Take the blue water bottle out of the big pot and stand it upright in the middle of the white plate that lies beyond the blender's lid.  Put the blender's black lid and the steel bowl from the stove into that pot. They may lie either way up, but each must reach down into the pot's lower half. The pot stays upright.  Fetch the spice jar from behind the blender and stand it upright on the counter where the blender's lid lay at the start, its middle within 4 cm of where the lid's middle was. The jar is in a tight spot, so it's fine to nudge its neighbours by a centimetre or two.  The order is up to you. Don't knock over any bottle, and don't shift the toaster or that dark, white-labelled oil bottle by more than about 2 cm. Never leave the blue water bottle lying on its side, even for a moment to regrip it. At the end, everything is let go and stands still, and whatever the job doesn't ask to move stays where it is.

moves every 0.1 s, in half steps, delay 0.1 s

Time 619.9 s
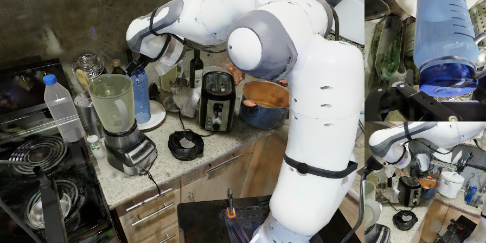C541 R453622469446577534447500415088e547538354

R498492501
R498492501
R497494499
R497496499
hold
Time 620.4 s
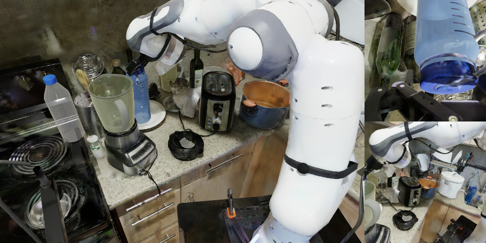C541 R453621469445577534447500415088e547538353

R526470481499500498500
R555442461496500497500
R575458443493502490492
R588486428486502484492
R590520418482504480494
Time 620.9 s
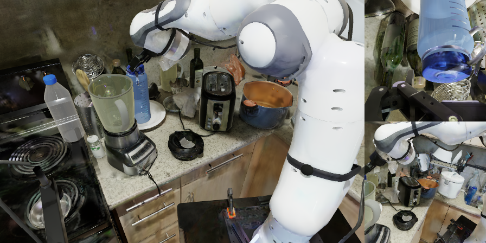C541 R458614467446577535447502415083e551535350

R584548419481504478493
R578562422480506476493
R573566424480506476494
R570566428480506476494
R569562430480506476494
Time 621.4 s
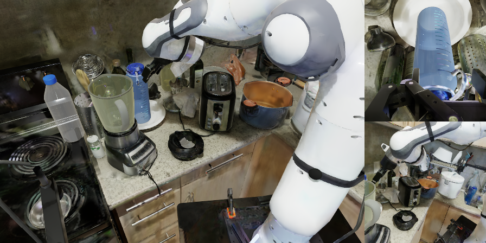C541 R471622454457586528447501415072e559531342

R570560432480508476495
R571560434482508475495
R569560435482508475494
R569560435482508475500
R568560437482510475500
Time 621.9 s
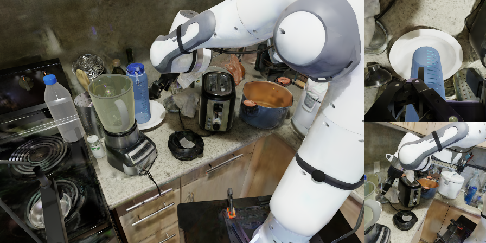C541 R482635443470593520445500416061e562529339

R569560439482510475500
R569560439482510475500
R568560442482510475495
R567558445485512476495
R562552449485512478500
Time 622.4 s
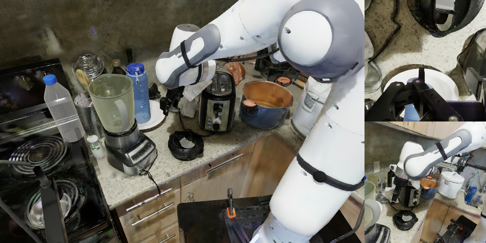C541 R492647432483598511443499418057e563529338

R552540460489510481500
R544532466490510483500
R538526473491508485500
R534524478493508485500
R531520481493508485500
